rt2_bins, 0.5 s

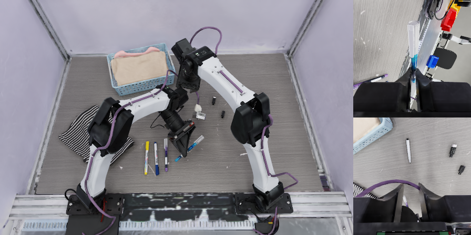R 423 -36 153, 42 6 -91, -15 -98 -13, 34. L 169 -25 103, -62 -56 -55, -44 -33 83, 8. Camera -159 -9 949, 49 1 -87, 0 -100 -2

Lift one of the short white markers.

0 140 147 78 111 123 141 154 125 134 120 120 90 92 255
